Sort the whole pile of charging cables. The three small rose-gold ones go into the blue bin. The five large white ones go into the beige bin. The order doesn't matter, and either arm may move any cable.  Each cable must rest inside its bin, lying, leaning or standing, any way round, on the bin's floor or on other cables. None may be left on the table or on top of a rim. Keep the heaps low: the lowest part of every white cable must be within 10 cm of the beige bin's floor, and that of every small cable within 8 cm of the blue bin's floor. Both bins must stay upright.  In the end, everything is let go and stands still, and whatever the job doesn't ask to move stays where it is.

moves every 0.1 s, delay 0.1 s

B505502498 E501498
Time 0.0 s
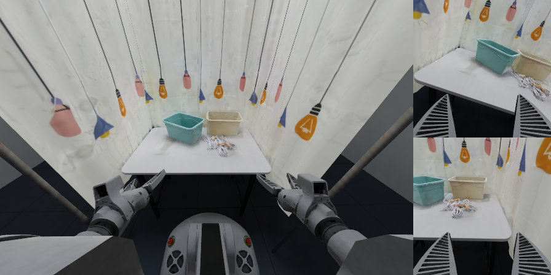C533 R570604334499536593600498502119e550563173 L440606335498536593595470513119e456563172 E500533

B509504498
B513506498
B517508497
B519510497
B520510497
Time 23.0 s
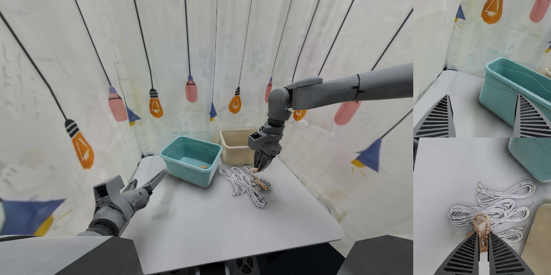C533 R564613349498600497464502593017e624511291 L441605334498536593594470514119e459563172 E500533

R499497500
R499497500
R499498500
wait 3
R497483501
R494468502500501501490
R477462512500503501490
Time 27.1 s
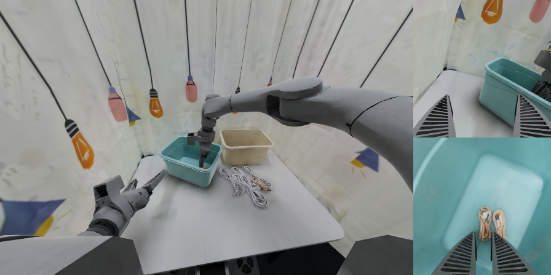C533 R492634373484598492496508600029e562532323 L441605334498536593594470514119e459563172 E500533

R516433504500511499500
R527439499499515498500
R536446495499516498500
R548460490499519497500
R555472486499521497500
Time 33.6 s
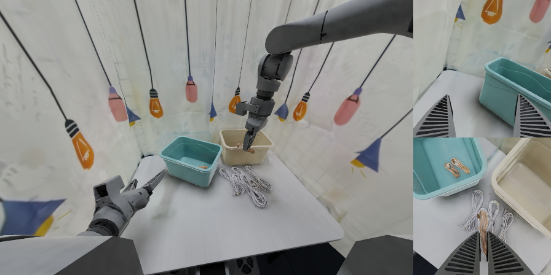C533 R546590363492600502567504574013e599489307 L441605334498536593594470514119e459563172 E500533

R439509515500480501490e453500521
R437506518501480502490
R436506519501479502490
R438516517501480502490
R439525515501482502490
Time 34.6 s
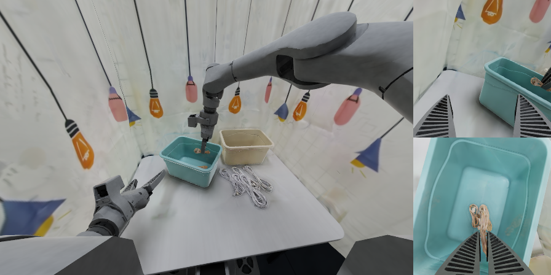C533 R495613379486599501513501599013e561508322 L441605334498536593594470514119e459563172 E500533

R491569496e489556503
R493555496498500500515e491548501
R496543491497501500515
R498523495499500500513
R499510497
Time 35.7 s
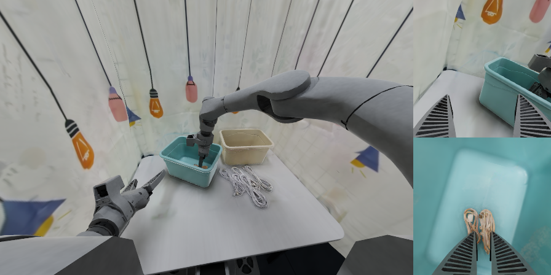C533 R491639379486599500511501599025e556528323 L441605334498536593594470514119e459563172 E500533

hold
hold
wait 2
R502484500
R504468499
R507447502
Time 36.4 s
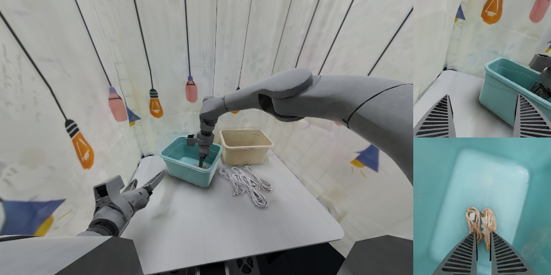C533 R492636378486599500511502599025e558525323 L441605334498536593594470514119e459563172 E500533

R507434502500502500500
R516431501501507500500
R523433499502510500500e524463496
R540444497502513499500e536470494
R554457494501516498500
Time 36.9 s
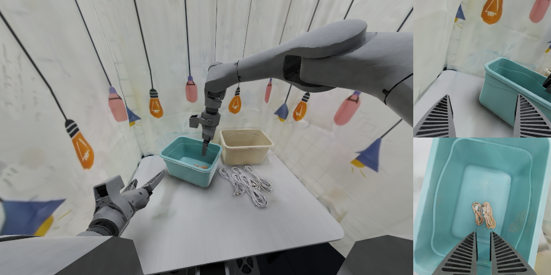C533 R498610376486599500518503598025e565509323 L441605334498536593594470514119e459563172 E500533

R561472489501518499505
R564483488501518499505
R568492487501519499507
R566494487501520500506e553494476
R568496486501521500508e551490470
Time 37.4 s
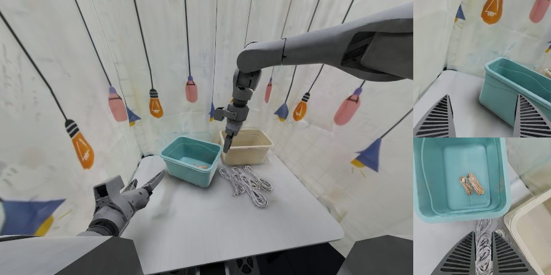C533 R531599369490599505550501586032e592503315 L441605334498536593594470514119e459563172 E500533

R564492491503521500506
R563497491503519500508
R562503491503518501506
R553520494503517501507
R545534498503516501505e528512471
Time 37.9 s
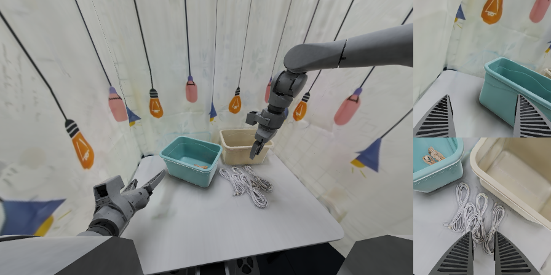C533 R564603362493599510577498564042e615503300 L441605334498536593594470514119e459563172 E500533

R527549502502514502505e516516485
R511553510503512502500
R502551507501507501500
R499544503
R500524503
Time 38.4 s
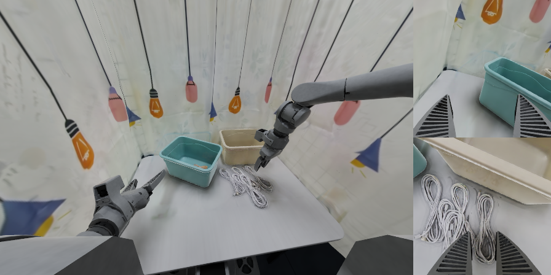C533 R574627364494599514588499548046e622512294 L441605334498536593594470514119e459563172 E500533

R500509500
hold
hold
hold
hold
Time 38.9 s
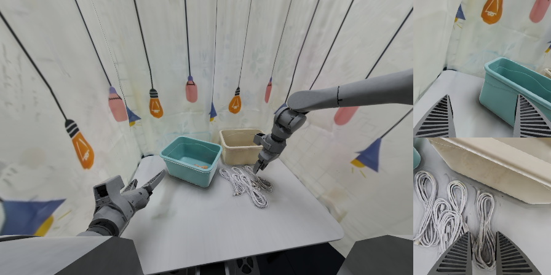C533 R574631364494599514588499548046e621515296 L441605334498536593594470514119e459563172 E500533

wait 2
R500509503501501500500
R500519505502501501500
R501529505502501501500
R501536504501502501500
R500529502
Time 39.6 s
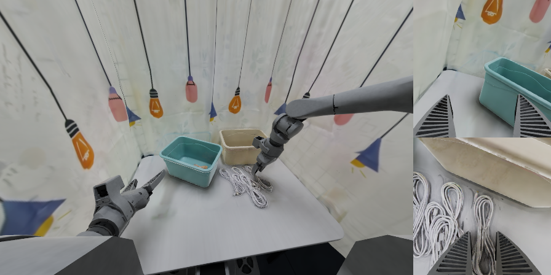C533 R574639367493598517588498547046e621518296 L441605334498536593594470514119e459563172 E500533

R499520500
R500510500500500500460e500509500
R500504499500500500460e501507498
R501501498500500500474
R501501497499500500482
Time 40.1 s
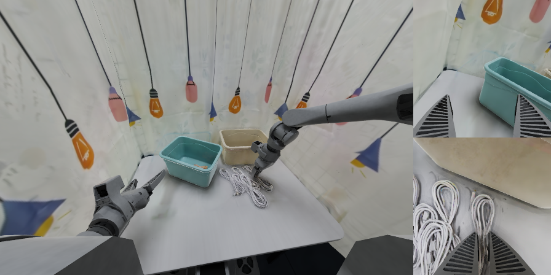C533 R574645368493598518589498546019e620523297 L441605334498536593594470514119e459563172 E500533

R501501497499500500482
R501501497499500500482
R502490495
R502479494
R502460493500498499490
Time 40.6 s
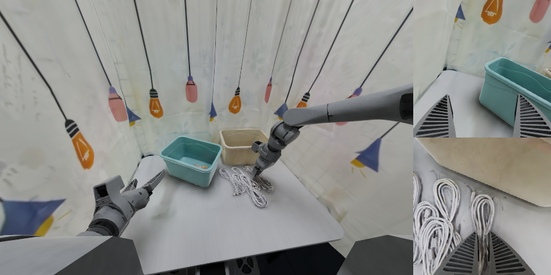C533 R574643367493598517589499546019e621522296 L441605334498536593594470514119e459563172 E500533

R503447493501496499490
R503441493502493500490e512484481
R502439493503490500490e511486481
R503452495502490500490
R501461500502491500490
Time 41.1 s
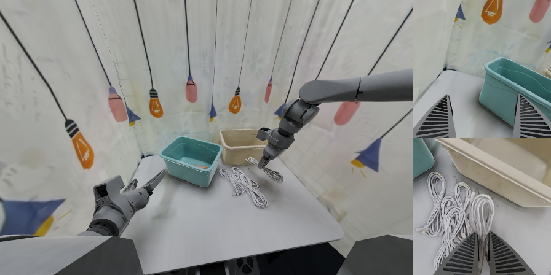C533 R575619362492598517583497556019e625515290 L441605334498536593594470514119e459563172 E500533

R501478501502496500490
R500491501
R500497500
R499498499
R499498500
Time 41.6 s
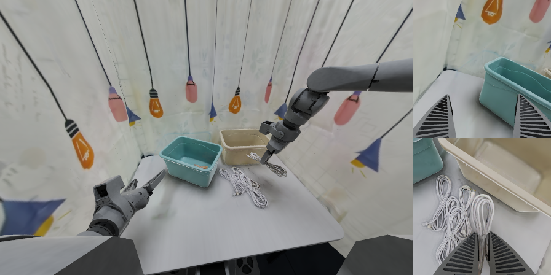C533 R576612363491598519579496561019e626512287 L441605334498536593594470514119e459563172 E500533

R499498500
R499498500
hold
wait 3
R500484500500497499490
R501468501501495499490
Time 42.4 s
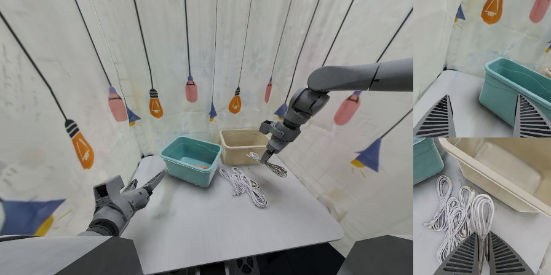C533 R575611362491598518579496561018e626511288 L441605334498536593594470514119e459563172 E500533

R499459523503490499490
R495459541503485499490
R490474551503482498490e478477525
R486488558503479498490e474481527
R483496565506477498490
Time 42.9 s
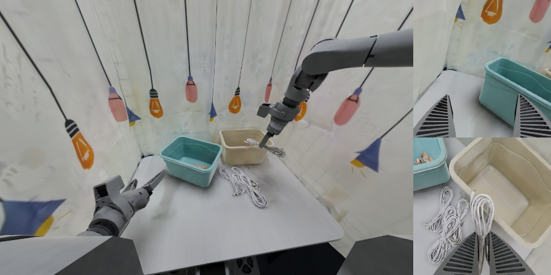C533 R574594379488597521563491578018e620504295 L441605334498536593594470514119e459563172 E500533

R483507563506476497490
R483524556504477497490
R482534553504478497490
R484549542504480497490e476541527
R484558535504481497490e477548524
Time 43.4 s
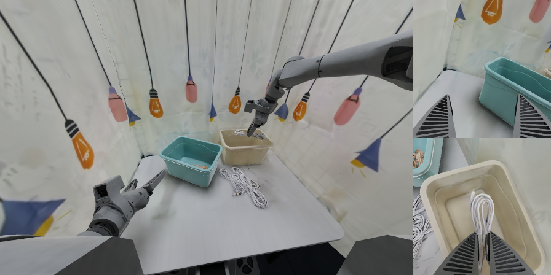C533 R565600411483595526527479594018e606509309 L441605334498536593594470514119e459563172 E500533

R485568523501486498490
R485570518500490498490
R486570513500495499490
R486570510
R489556505499499499515
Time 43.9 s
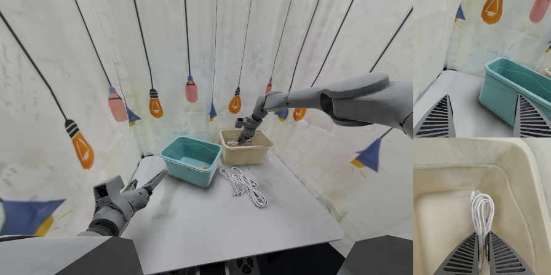C533 R559629424481594527511474596018e594531317 L441605334498536593594470514119e459563172 E500533

R491542501498498499515
R495523499499498500513e482525500
R496512496
R501507495
R503504498
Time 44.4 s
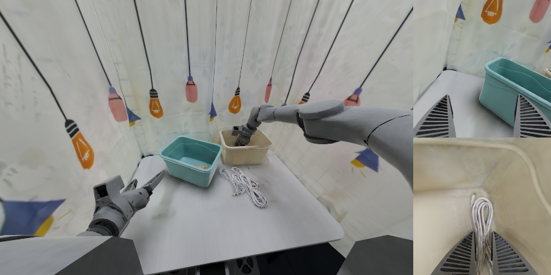C533 R556642425480594527509475596031e584544319 L441605334498536593594470514119e459563172 E500533

R502504498
R501504498
R500503498
hold
hold
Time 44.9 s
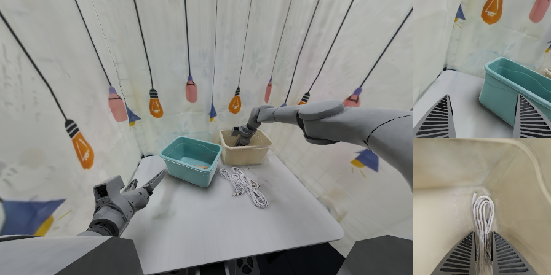C533 R557643425481595526509475596031e584544319 L441605334498536593594470514119e459563172 E500533

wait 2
R503485496
R505471492
R512450490500502499500
R514438486
R514434481499506501500
R514435476497510502500e528464485
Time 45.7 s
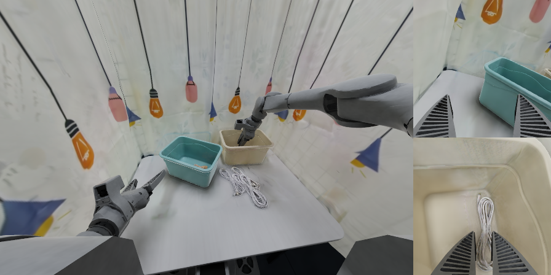C533 R559625418482595525510477597031e598528316 L441605334498536593594470514119e459563172 E500533

R514441468495513501500e525469484
R514448461494515501500
R509456452494517502508
R507462448494518501508
R507473443494519500512
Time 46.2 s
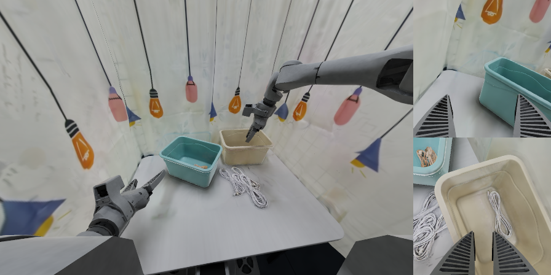C533 R564600398485597519534487593035e610513307 L441605334498536593594470514119e459563172 E500533

R506480440494520500510
R506490436493521500514
R506497434492521499510
R508505433492520498514
R505498433494523498511e512461471
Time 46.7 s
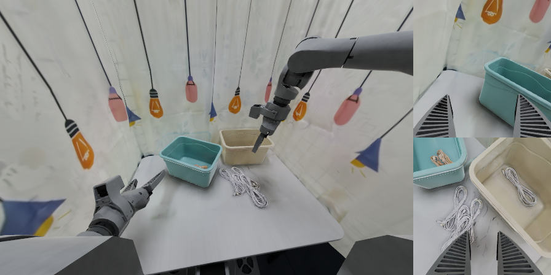C533 R565596368489599511563498578055e617507299 L441605334498536593594470514119e459563172 E500533

R504505427494525497514e514461465
R503513420493527497510e516464460
R504529424494528497512e517475463
R505542431494528496509e516490470
R504552454496522496509e511508487
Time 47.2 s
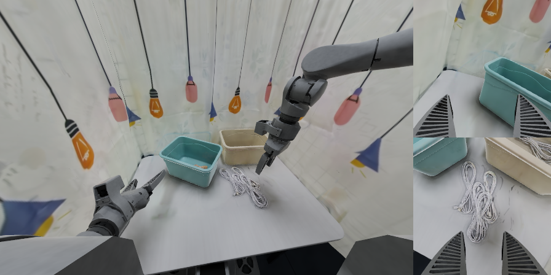C533 R566607339495600503584503554074e622498290 L441605334498536593594470514119e459563172 E500533

R499555479498513498506
R497552487498507500500
R500545491498503500500
R501525494
R501509495
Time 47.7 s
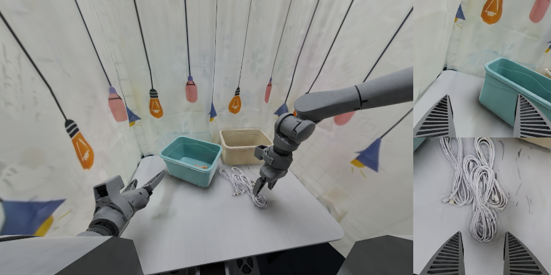C533 R567630331498600501592502539080e624505289 L441605334498536593594470514119e459563172 E500533

R501502498
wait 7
R500510500
R501520499
R501530498
R501536498
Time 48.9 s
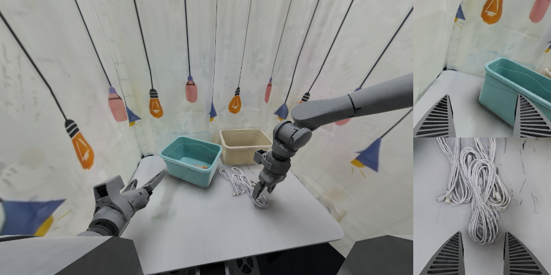C533 R567636330498600501592502538080e624508290 L441605334498536593594470514119e459563172 E500533

R500529497
R499519498
R498508501500501500460
R498502502500501500460
R500500501500501500460e502505498
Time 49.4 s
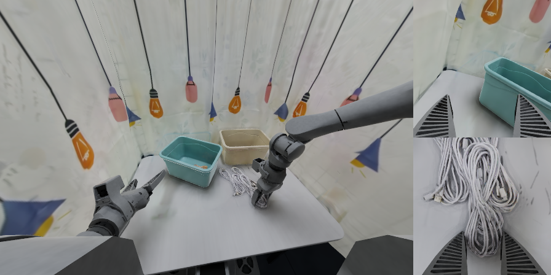C533 R567646330498600500592502538068e623514293 L441605334498536593594470514119e459563172 E500533

R501498501500500500460e502505498
R500498499500500500460
R500486501
R499475502
R499458502501498500490
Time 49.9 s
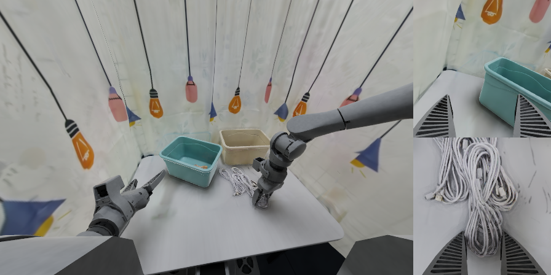C533 R568644329498600500593502538068e624513291 L441605334498536593594470514119e459563172 E500533

R500447502501497500490
R500442504502494500490
R500441504502491500490
R500450505502491500490
R499460507502492500490
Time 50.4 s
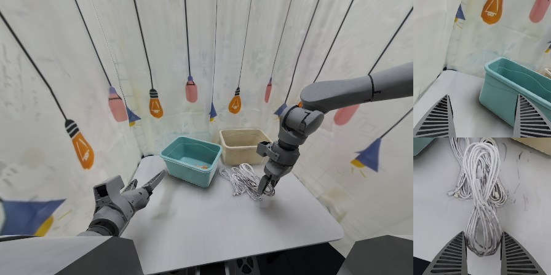C533 R568619329499600501588501547068e625503286 L441605334498536593594470514119e459563172 E500533

R499478504501496501490
R499491502e501501498
R499497501
R499498501
R499498500
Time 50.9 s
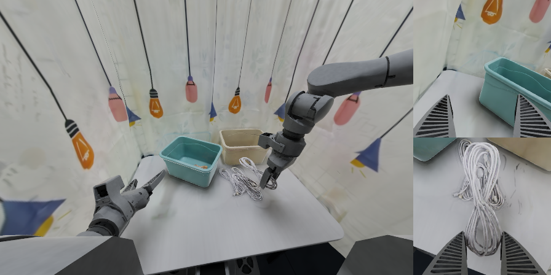C533 R568612330498600502586501551068e625500284 L441605334498536593594470514119e459563172 E500533

R499498500
hold
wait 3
R500484501501498500490
R500468502501495499490
R504464524502490499490
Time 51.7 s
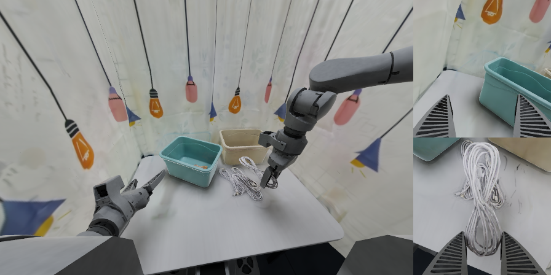C533 R567607330498600502585501553068e625499284 L441605334498536593594470514119e459563172 E500533

R509467544503487499490
R516486552501485498490
R516502554500483498490
R515509555499480498490
R514504566502476498490e482497521
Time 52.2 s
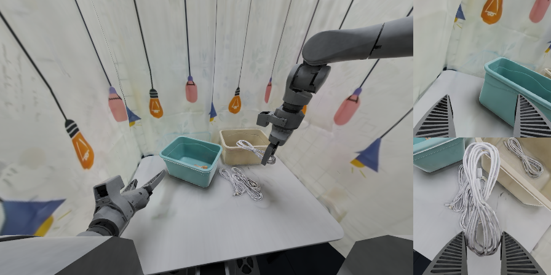C533 R572596352498600507570496571068e619499293 L441605334498536593594470514119e459563172 E500533

R516502577502472497490e480493520
R517500585503467496490e477494523
R520499587503463494490e475500526
R522500583502463492490e473508529
R521503575501467492490e470518533
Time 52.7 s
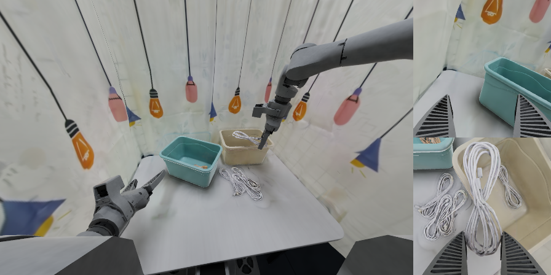C533 R577596386497599514539488591068e612499301 L441605334498536593594470514119e459563172 E500533

R516508566501475494490
R510530549503481496490
R505549536504483496490
R503563519501488497490
R501569507498491498490
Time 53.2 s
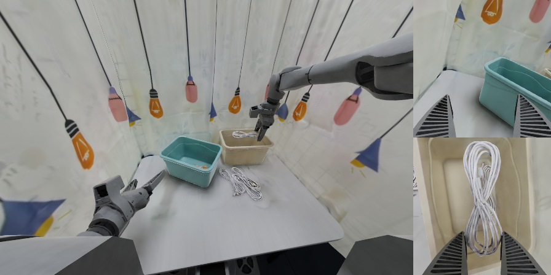C533 R584607413499598519501481598068e601513313 L441605334498536593594470514119e459563172 E500533

R501571503497495499490
R500570503498498499490
R500556501499499499515
R499541498498499499515e485537502
R500521499499499499514e490523501
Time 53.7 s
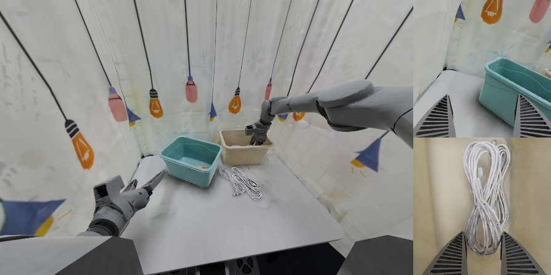C533 R584636417499598518496482598073e594533317 L441605334498536593594470514119e459563172 E500533

R502514494498499499505
R502505497
R501502499
R500502498
R500502498
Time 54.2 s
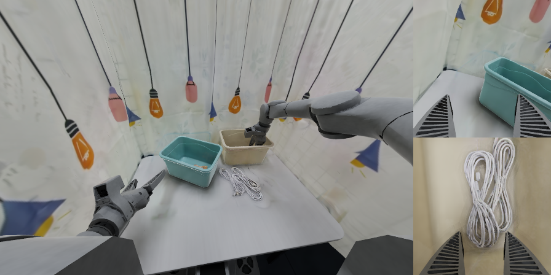C533 R584640417500599517495483598081e591538317 L441605334498536593594470514119e459563172 E500533

hold
hold
hold
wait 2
R499485499
R499469499
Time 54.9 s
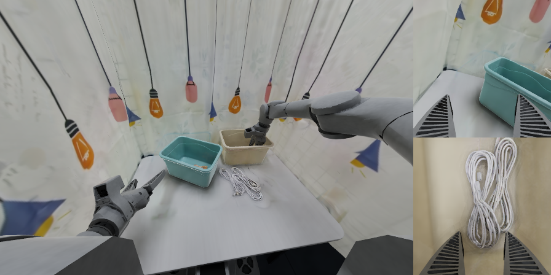C533 R584640416500599516495484598081e592536317 L441605334498536593594470514119e459563172 E500533

R501447502503502500500
R501434503504503500500
R501427503505507501500
R500428502505510502500
R497439483499513503500
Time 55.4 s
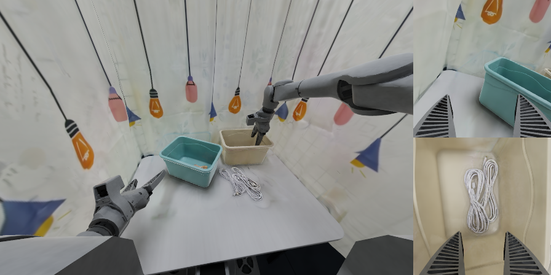C533 R583613415501598520500480598081e600519314 L441605334498536593594470514119e459563172 E500533

R492450466493516504500e507472492
R489471452494518504500e516477486
R487489442496519504500
R488496436496521504500
R487495437497522503500
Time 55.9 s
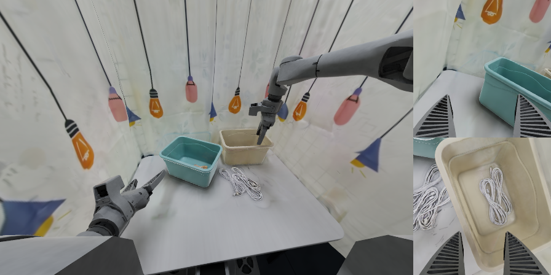C533 R578599393499599511530489595081e608507308 L441605334498536593594470514119e459563172 E500533

R488496436497522502500
R490498434496522502500
R493503432495522501496
R491497433497523501500
R488494426497525500500e512457468
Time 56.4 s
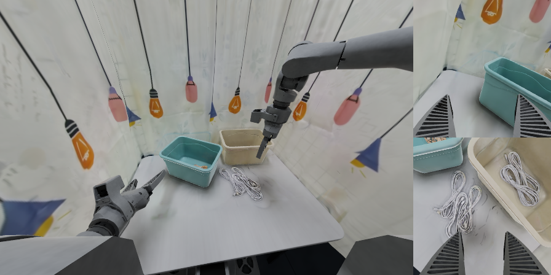C533 R571599365497600506561497579079e615503300 L441605334498536593594470514119e459563172 E500533

R485495413496528500500e513449458
R485514421497530500500e512459463
R488534431497532500500e512475470
R496555452497531499500e509497486
R501567475497525498500e505517503
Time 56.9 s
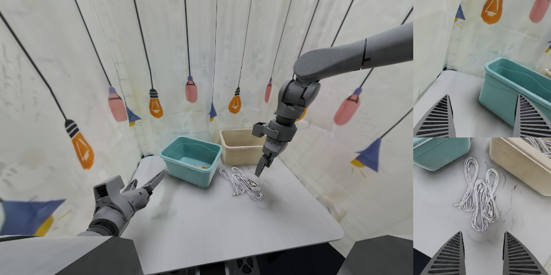C533 R565606343496600502578502563077e618494292 L441605334498536593594470514119e459563172 E500533

R500554494499511499500
R498545495498504500500
R500526496
R500510497
R500501499
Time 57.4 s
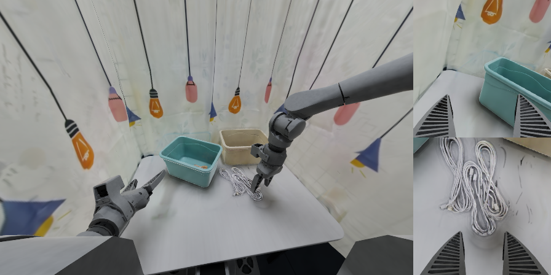C533 R566630337498600500590502543077e619502295 L441605334498536593594470514119e459563172 E500533

hold
hold
R501510500
R501520500
R501531499
R501537498500499500500
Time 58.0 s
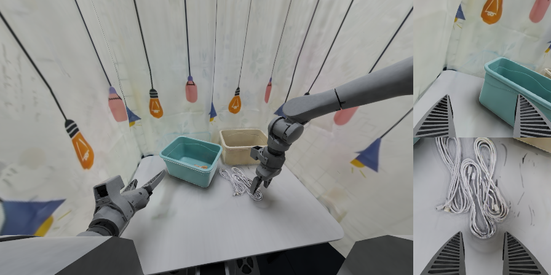C533 R566636337498600501590501543077e619505296 L441605334498536593594470514119e459563172 E500533

R500529497
R499520497
R499509499500500501460e501510501
R498503500500500501460e502506499
R499501499499500500460
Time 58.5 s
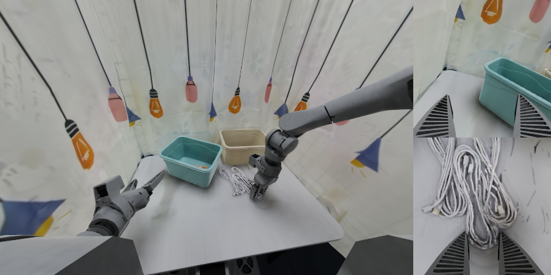C533 R566646337498600501590502544058e618511298 L441605334498536593594470514119e459563172 E500533

R501500499499500499460
R500500499500500500460
R500489499
R500477499
R501459500500499500490
